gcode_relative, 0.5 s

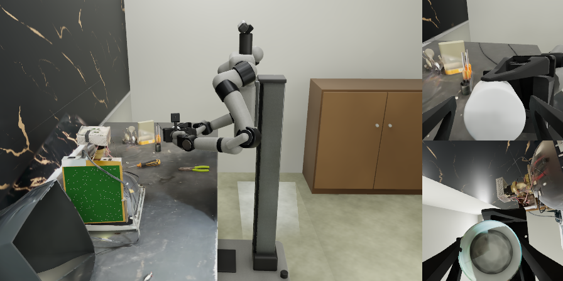R 369 -34 184, 59 75 31, -8 43 -90, 50. L 367 -20 191, 17 -98 -9, -99 -17 1, 75. Base. Camera 96 1886 842, 5 -94 -34, -100 -5 0

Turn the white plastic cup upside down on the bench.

T1 G91 G1 X0.8 Y-0.3 Z0.3 A-0.1 B0.0 C-0.2 S43.8
T2 G91 G1 X-0.7 Y0.0 Z-1.2 A0.0 B0.4 C-0.3 S44.2
